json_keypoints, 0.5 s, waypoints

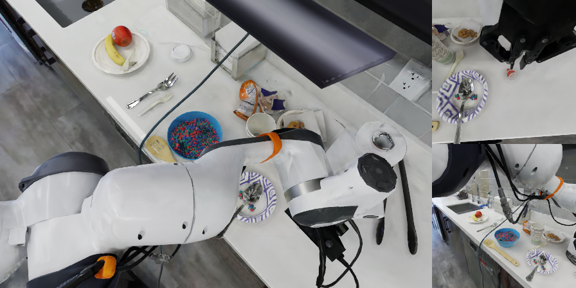R 604 -452 93, -1 0 -100, -16 -99 0, 24. Camera 302 -369 876, 34 30 -89, 66 -75 0
{"arm": {"points": [605.0, -452.1, 212.6, 607.4, -430.7, 92.5, 600.5, -473.9, 92.7]}}

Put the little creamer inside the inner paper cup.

{"arm": {"points": [606.4, -452.2, 210.6, 608.8, -430.8, 90.5, 602.0, -474.0, 90.7]}}
